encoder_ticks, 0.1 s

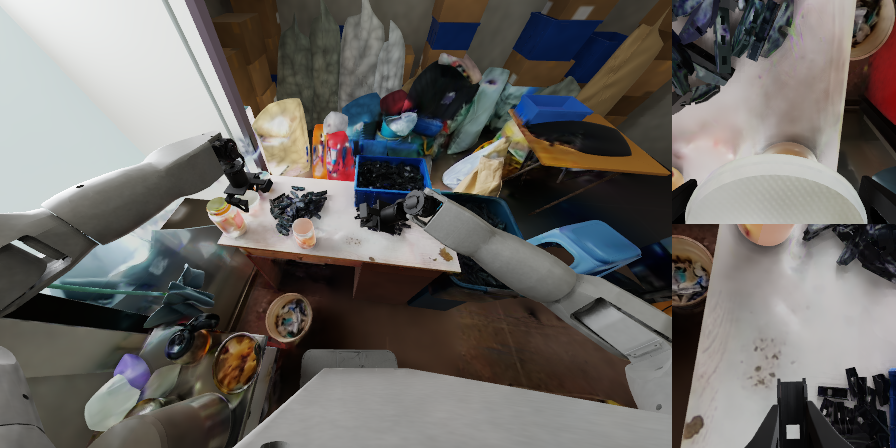R joints -37 -46 53 110 -1 -36 51, 545 -48 167, 27 55 -79, 95 -2 31, 14. L joints 73 61 -81 -87 -6 17 83, 622 378 203, 0 0 -100, -99 15 0, 88. Torso joints -309. Camera 158 58 715, 57 1 -82, 0 -100 -1
1627,1528,2653,3295,2036,1634,2623,14,2875,2741,1123,1061,1976,2240,2988,88,-309

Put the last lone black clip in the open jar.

1424,1674,2811,3185,2136,1588,2833,9,2875,2741,1123,1061,1976,2240,2988,72,-309
